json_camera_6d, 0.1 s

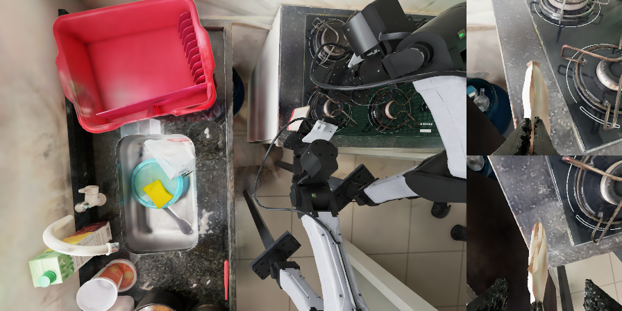R 261 -171 476, -5 -7 100, 94 35 7, 54. L 220 -97 536, 21 -81 54, 95 30 8, 6. Camera 667, 6 7 -100
{"right": {"position": [0.261, -0.171, 0.476], "rotation": [0.351, -0.935, -0.053, 0.935, 0.347, 0.072], "gripper": 0.054}, "left": {"position": [0.220, -0.097, 0.536], "rotation": [0.230, -0.498, -0.836, 0.950, 0.302, 0.082], "gripper": 0.006}}

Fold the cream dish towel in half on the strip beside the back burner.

{"right": {"position": [0.261, -0.171, 0.476], "rotation": [0.351, -0.935, -0.053, 0.935, 0.347, 0.072], "gripper": 0.054}, "left": {"position": [0.227, -0.099, 0.539], "rotation": [0.239, -0.491, -0.838, 0.940, 0.333, 0.073], "gripper": 0.000}}
